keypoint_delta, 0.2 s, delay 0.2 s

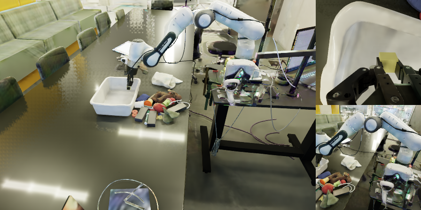R -210 756 1296, -26 97 -4, 19 1 -98, 25. Camera 833, 0 58 82, 100 0 0

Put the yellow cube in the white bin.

R483551495507502472498500522
